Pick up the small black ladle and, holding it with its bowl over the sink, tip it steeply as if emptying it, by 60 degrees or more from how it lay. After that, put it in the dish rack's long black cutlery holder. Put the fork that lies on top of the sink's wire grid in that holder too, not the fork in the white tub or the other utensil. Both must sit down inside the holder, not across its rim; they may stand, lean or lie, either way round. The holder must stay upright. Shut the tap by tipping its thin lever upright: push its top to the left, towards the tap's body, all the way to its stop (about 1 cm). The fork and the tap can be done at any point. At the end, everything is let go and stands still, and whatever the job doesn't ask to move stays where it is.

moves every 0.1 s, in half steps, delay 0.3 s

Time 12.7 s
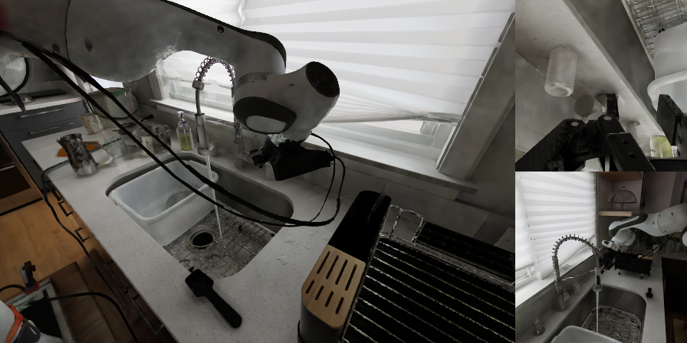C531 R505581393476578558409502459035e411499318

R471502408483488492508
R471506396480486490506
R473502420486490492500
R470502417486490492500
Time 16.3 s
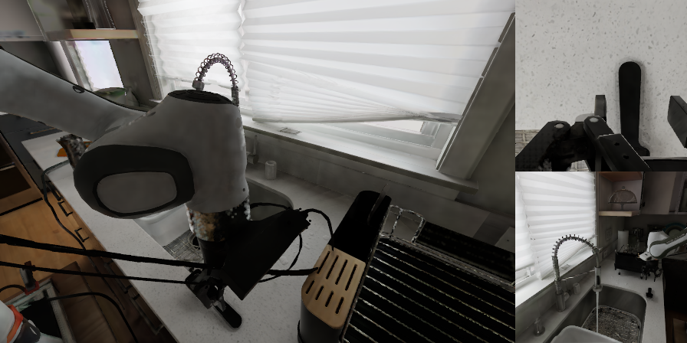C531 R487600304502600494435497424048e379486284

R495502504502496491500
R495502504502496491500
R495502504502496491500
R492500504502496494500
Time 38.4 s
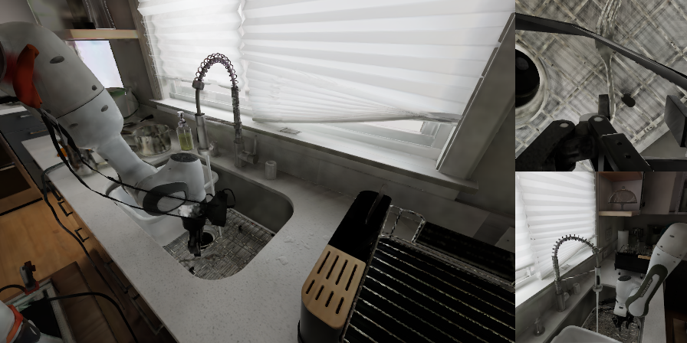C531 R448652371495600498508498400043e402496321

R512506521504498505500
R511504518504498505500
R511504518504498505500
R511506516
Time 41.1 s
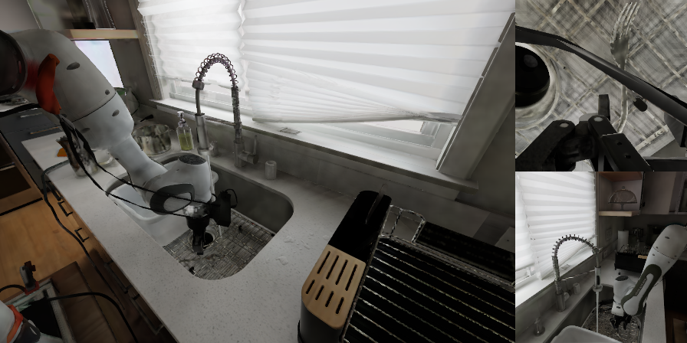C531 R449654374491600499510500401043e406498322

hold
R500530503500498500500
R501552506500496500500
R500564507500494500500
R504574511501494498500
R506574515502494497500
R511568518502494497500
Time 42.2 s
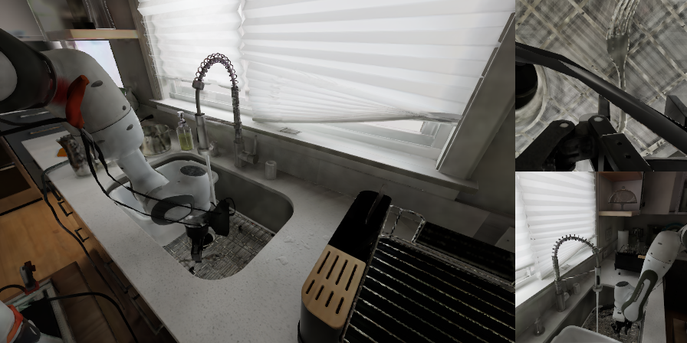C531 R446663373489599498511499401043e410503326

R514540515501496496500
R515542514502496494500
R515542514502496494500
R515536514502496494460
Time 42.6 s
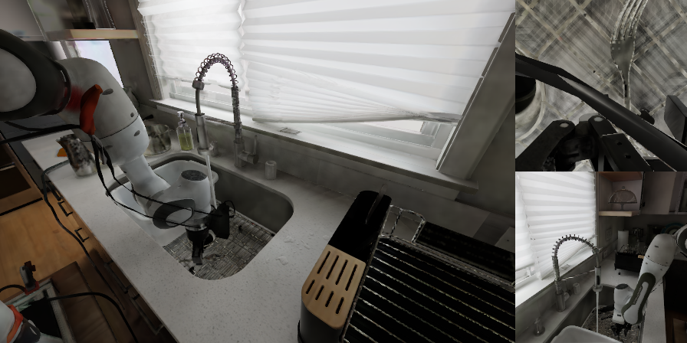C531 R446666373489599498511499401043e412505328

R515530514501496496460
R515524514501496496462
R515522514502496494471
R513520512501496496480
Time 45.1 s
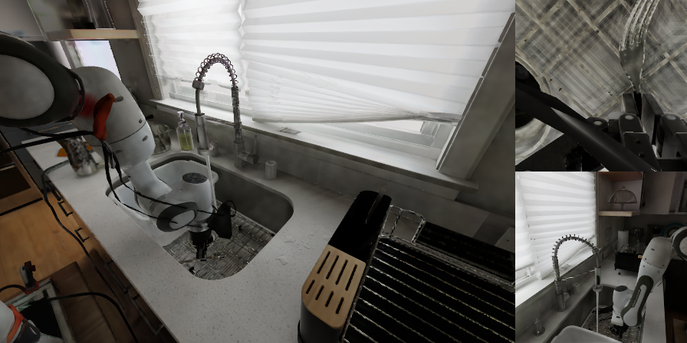C531 R448670375492600500514501401012e414508330

hold
hold
hold
hold
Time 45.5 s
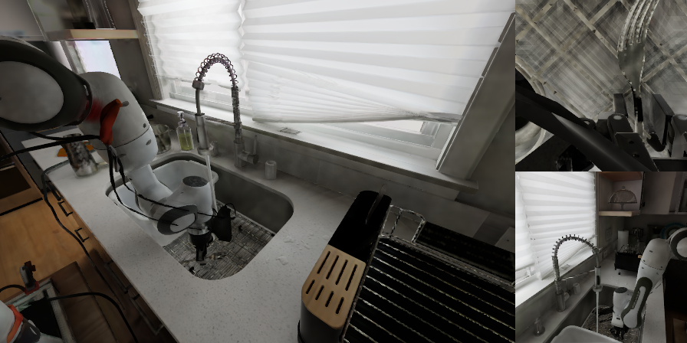C531 R448672375491600499514500401021e416509331

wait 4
R500500500500502500480
R500500500500502500480
R499500502500500500484
R495500504499500502493
R495500504499500502493
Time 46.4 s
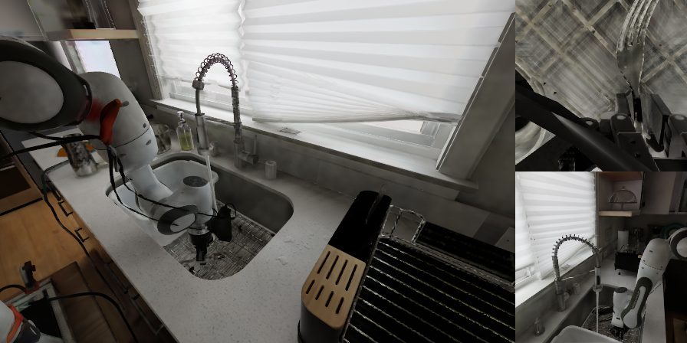C531 R448672375491600499513500401012e416509331

R495500504499500502493
R494500501
R494500501
R494500498
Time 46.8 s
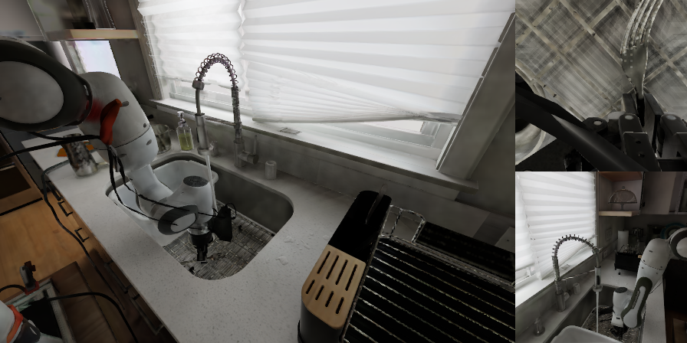C531 R448672375492600499514500401007e415509331

R494500498
R494500498
R494500498
R494500498
R494500498
R494500498
R494500498
R494500498
R494500498
R496454495
R498408493
R514368485498506496493
R526334475499510492493
R518358469499510492493
R528360449497514488493
R540366437496518482493
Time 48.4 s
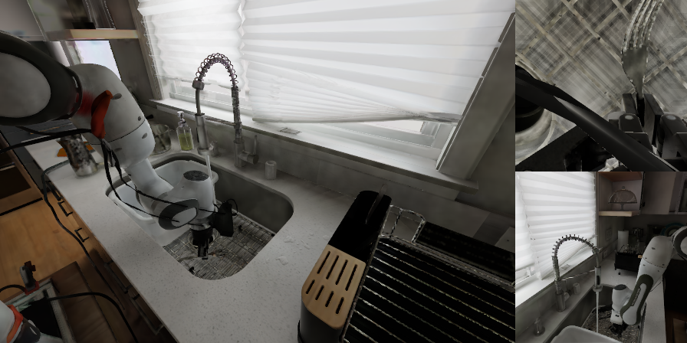C531 R451665377493600500513501401007e413506329

R554358431494524478493
R562350431495526476493
R560344433495528474493
R556344435495528474493
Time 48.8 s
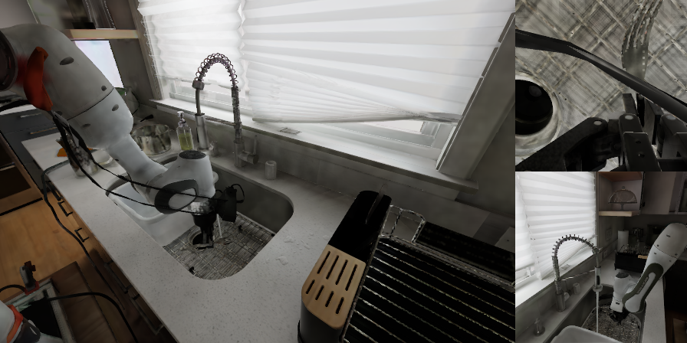C531 R459648374502600500506500400007e404497320

R555346434496526472493
R555350434496526472493
R559352432493526470493
R563352432492526467493
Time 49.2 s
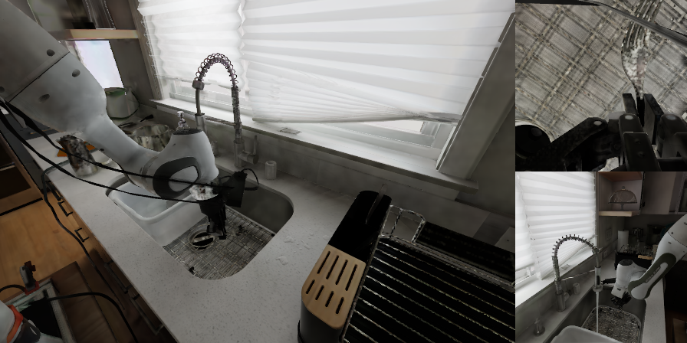C531 R473629367516599498493499400007e395491310

R568352433489524464493
R569352434488524463493
R570352433487524460493
R571352436486522459493
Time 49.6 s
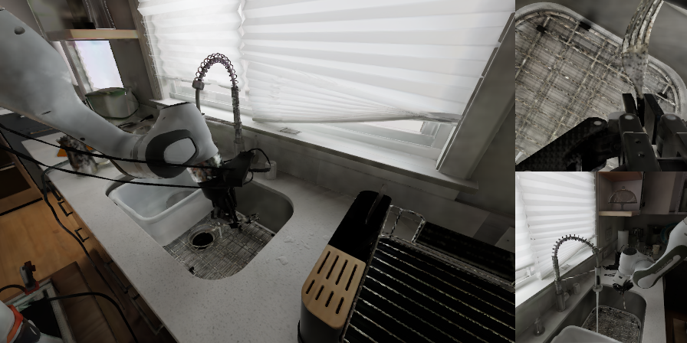C531 R484611361532595493482499402007e387487302

R571352436482522457493
R570352437482520454493
R570352437480520453493
R570352437480520453493
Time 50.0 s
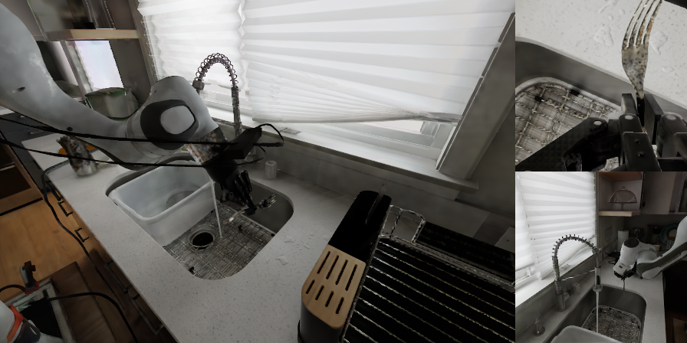C531 R497592354550586485473499404007e382486298

R571350436479520452493
R571348436480522450493
R571348436480522450493
R572350437480522450493
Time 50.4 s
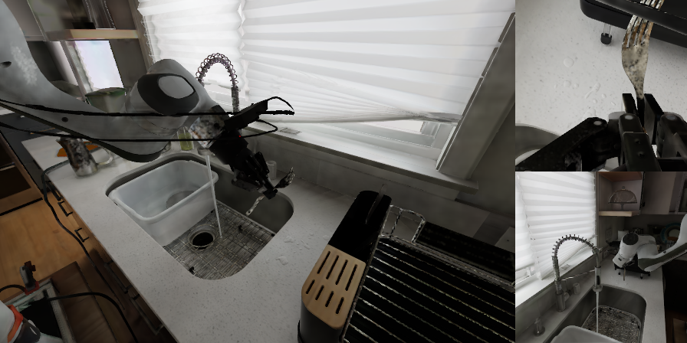C531 R510573348567570474466497406007e380486297

R577360438480522450493
R582370437479522452493
R582396437481524458493
R581418438482524464493
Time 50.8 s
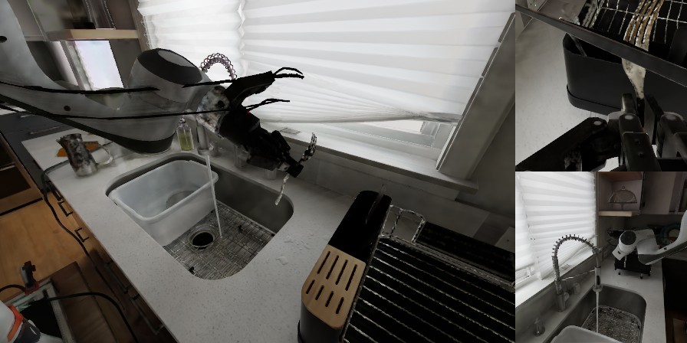C531 R522553340579548463459498409007e381486298

R572434444484522468494
R563452450486522475493
R550462453488520479493
R541466456490518483493
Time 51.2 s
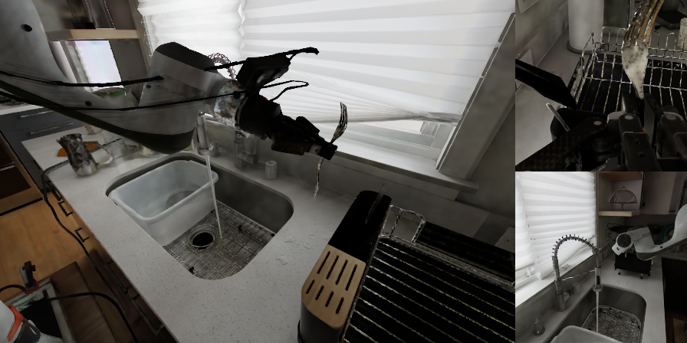C531 R534541333584527453452498413007e386487301

R533468460494516485493
R524466461495514486493
R518466463496514489493
R514464465496514489493
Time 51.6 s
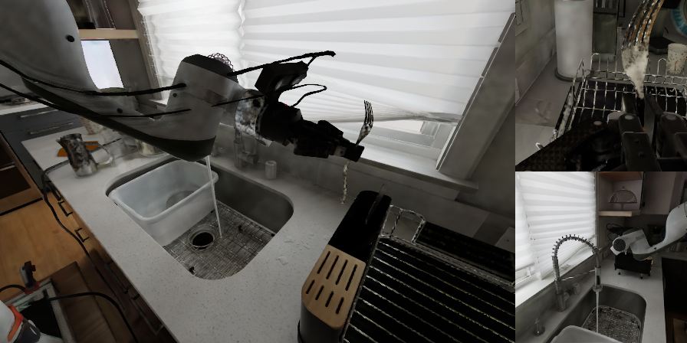C531 R543540329583517447446497416007e394489304

R511464466496512489493
R510464467496512489493
R509466464496512489493
R504466468497512490494
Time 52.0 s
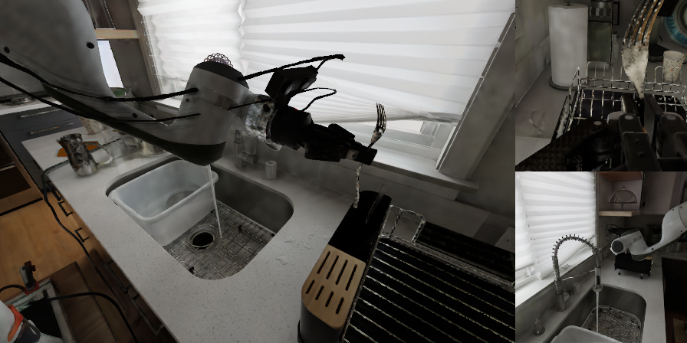C531 R547540327582514444444497417007e398490306

R499466472499510492493
R495464474499510494493
R492462474499510494493
R490462473499510494493
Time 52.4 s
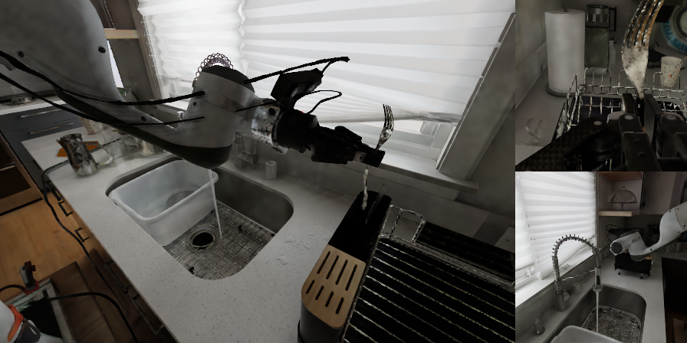C531 R550541326581511443443496418007e400491307

R489464472499510494493
R488470479500508497493
R488480486
R488488493
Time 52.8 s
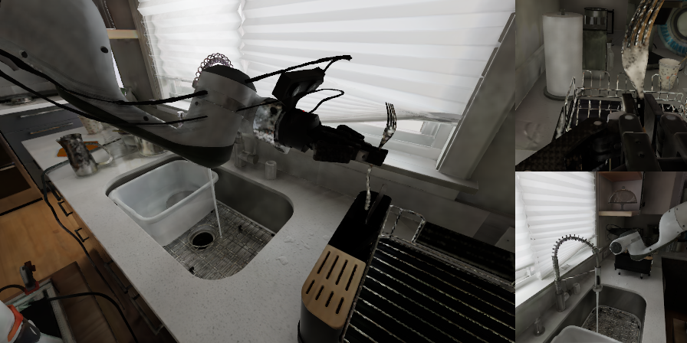C531 R550539325580510441441497419007e401492307

R490494497
R491500498
R491504498
R494506498
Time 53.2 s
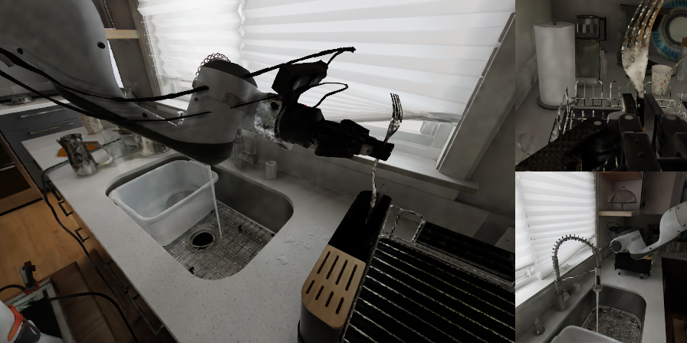C531 R550536323579508439439498421007e400491307

R494506498
R497504498
hold
hold
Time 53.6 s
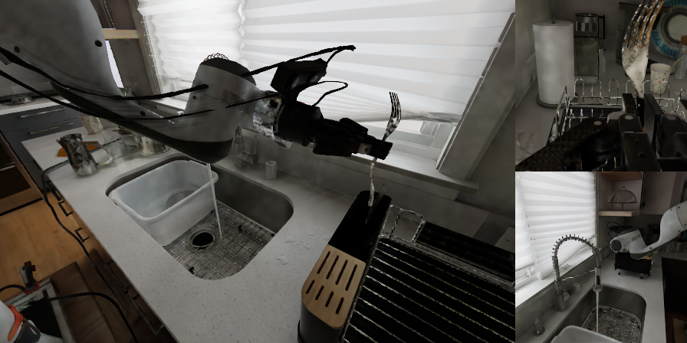C531 R549536323579509439439498421007e400491306

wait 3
R498526496492498504494
R497552490484498511494
R499578492486498509494
R504590495489498504494
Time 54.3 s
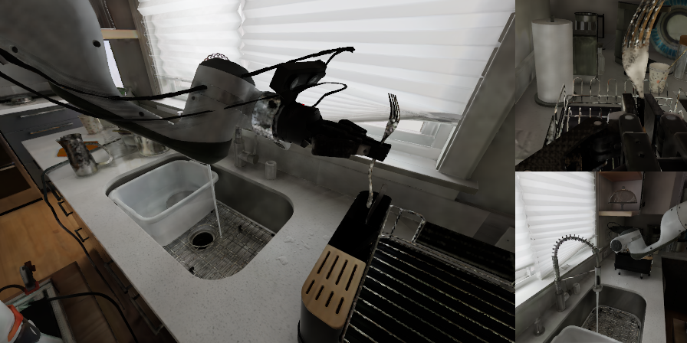C531 R549536322579509439439497421007e400491306

R510580500493498500494
R515576504495498496493
R516568505498498493494
R517560508499498492494
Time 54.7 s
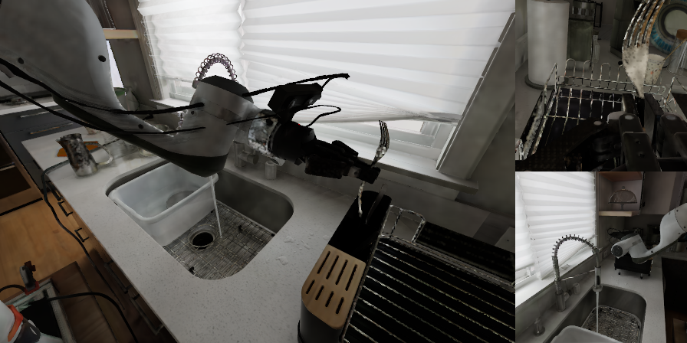C531 R546547321578512439440489421007e401491307

R516550509499498492494
R516542509499498492494
R514532511499498492494
R514526511500498490494
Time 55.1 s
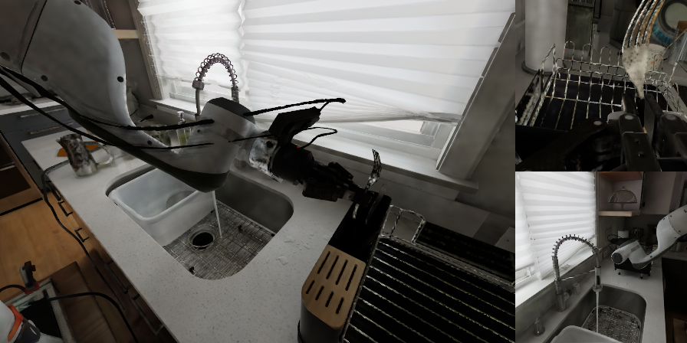C531 R546558320578512438439487422007e404493308

R513522512500496490494
R513520512499496492494
R513520512499496492494
R513522512499496492494
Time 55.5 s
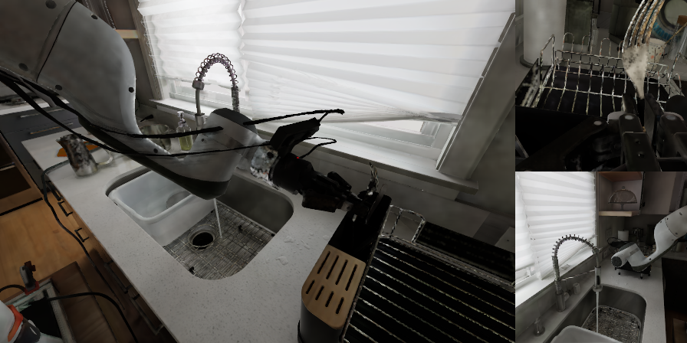C531 R547563320577512438439487422007e407495309

R514516511499498492494
R513512510499498492494
R514506511499498492494
R513502512500496490494
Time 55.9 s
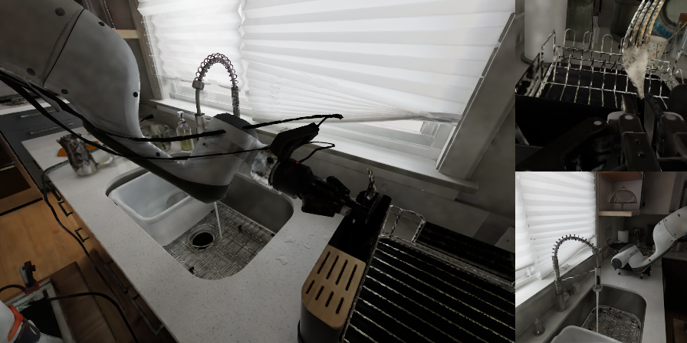C531 R547565320577512438439487422007e408495310

R513500512500496490494
R514502511499496492494
R511504508499498494494
R511504506
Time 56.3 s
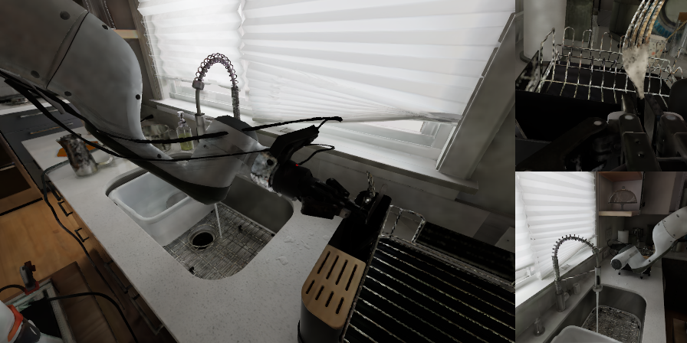C531 R547566320577512438439487422007e408496310

R509500504
R509496502
R506496499
R503498500
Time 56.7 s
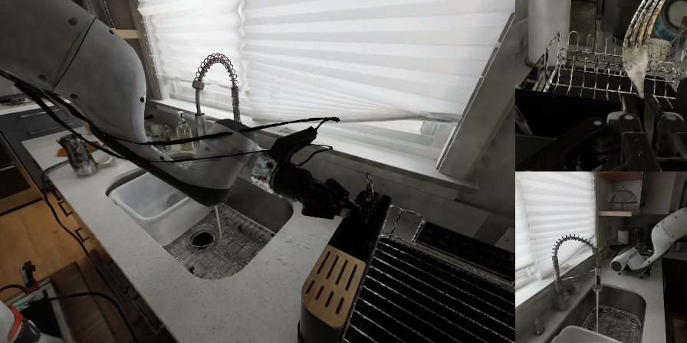C531 R547567321578509439440488421007e409496311

hold
hold
R499500502500500500524
R500500500500500500524
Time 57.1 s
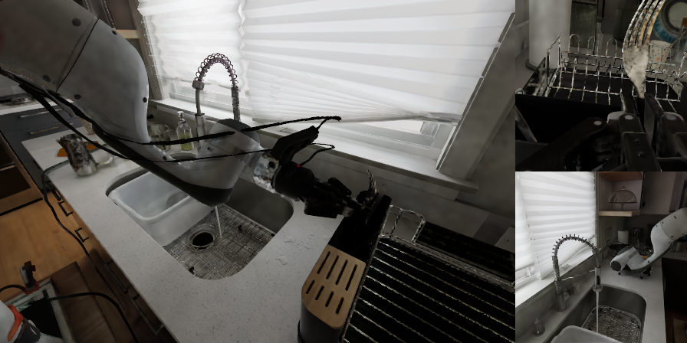C531 R548566321578509439439489421007e410497311

R500500500500500500522
R498500499500500500512
hold
hold
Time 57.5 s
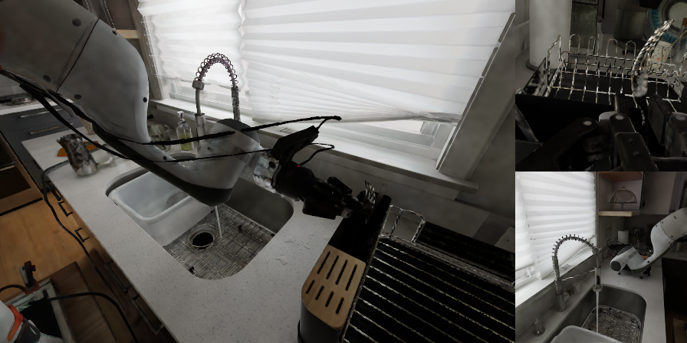C531 R548566321578509439440489421023e410497312

hold
hold
hold
hold
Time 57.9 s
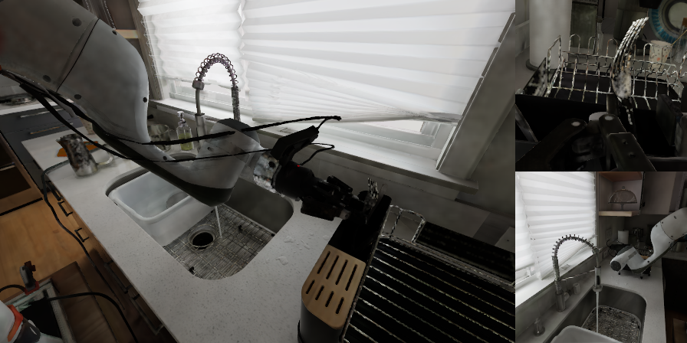C531 R548566321578509439440489421031e410497312

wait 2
R477496518
R455490534
R433480550502500501515
R420474553502500501515
R422470541503502502512
R428468529502502504540
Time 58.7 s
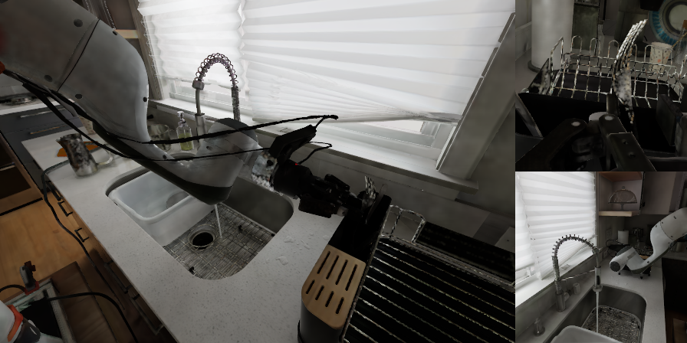C531 R547566324579508439440489421032e409496312

R437472518501502506539
R446474512501502506535
R451480508501504506526
R456482505500504507518
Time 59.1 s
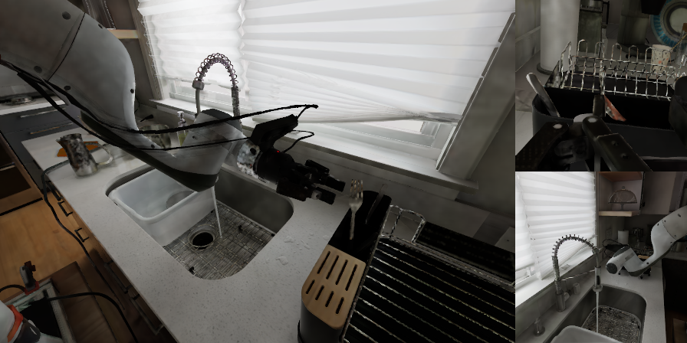C531 R539562333580507440441490420053e404494313

R462486504500504507509
R465488504500502507500
R465488504500502507500
R465488504500502507500
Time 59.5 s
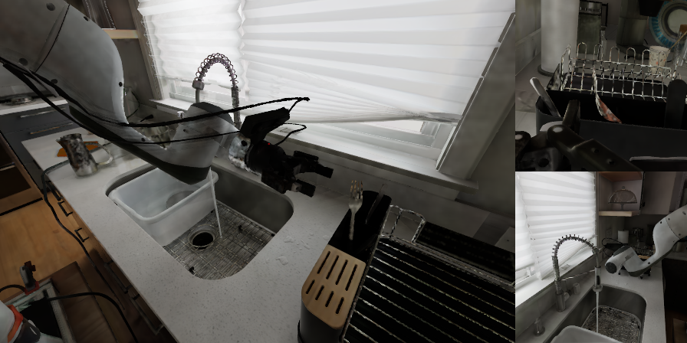C531 R534559335579507440440491420084e401493312

R466488502500502507500
R470492500500502507500
R475494496500504507500
R478498493498504506500
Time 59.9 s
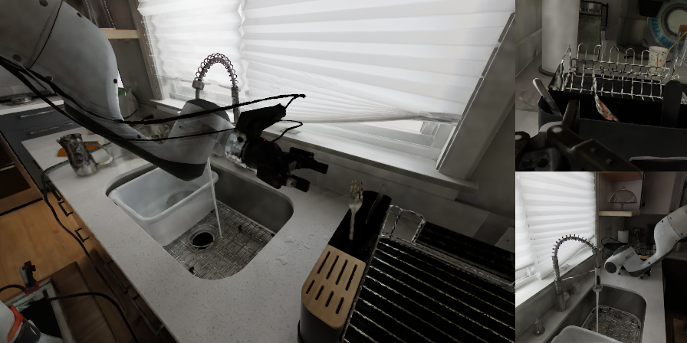C531 R532558337580507440441491420084e400492312

R479498494498504506500
R481500496500502507500
R481500496500502507500
R484498495
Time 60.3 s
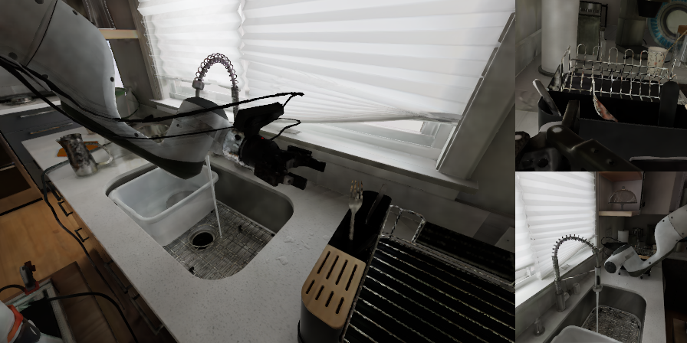C531 R531557337579507440440491420084e399492312

R488496496
R492496497
R498500499
hold
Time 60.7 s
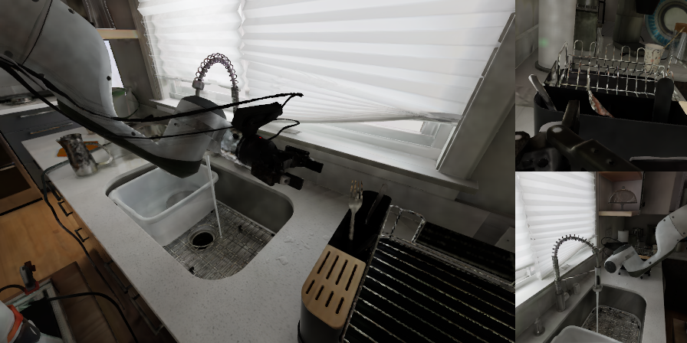C531 R529557337579509439440489421084e398492311

R503504500
R504502501
R504502501
R504502501
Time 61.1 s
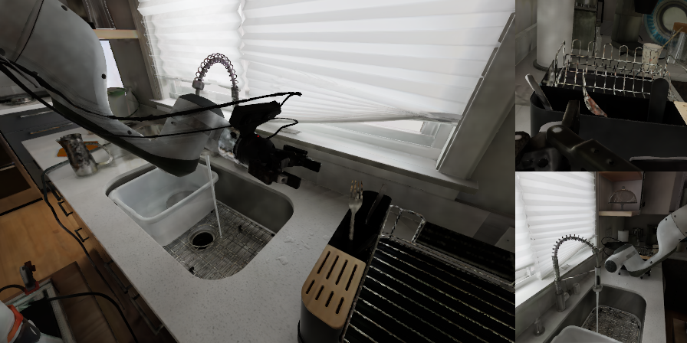C531 R528557336578509439440489421084e397491311

R504502501
R504502501
R504502501
R504502501
R504502501
R504502501
R503502502
R505502504
R505502504
R505502504
R505502504
R505502504
R503500502
R503500502
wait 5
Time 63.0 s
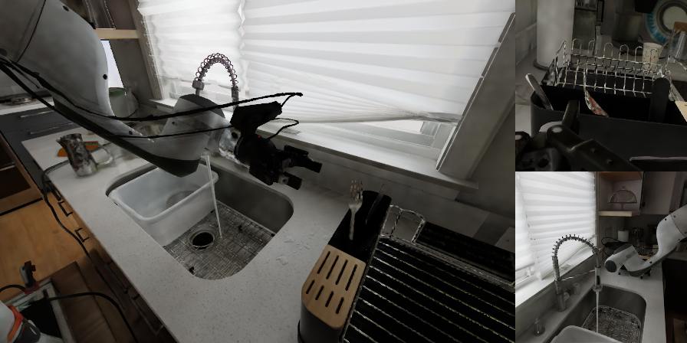C531 R529557336579509439440489421084e397491311

hold
hold
hold
hold
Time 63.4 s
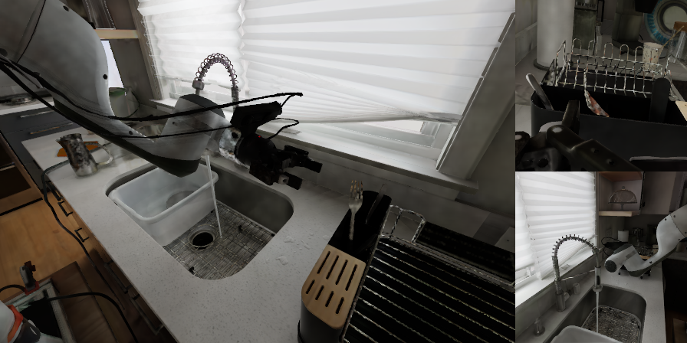C531 R529557336579509439440489421084e397491311

done
